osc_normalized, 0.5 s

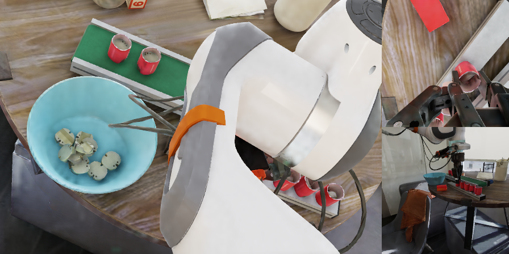R 563 -338 52, 0 -1 -100, 98 18 -1, 30. Camera 298 0 711, 40 -34 -85, -14 -94 31

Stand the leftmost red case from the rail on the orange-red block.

[-0.003, 0.007, 0.124, -0.005, -0.010, -0.002, 1.00]
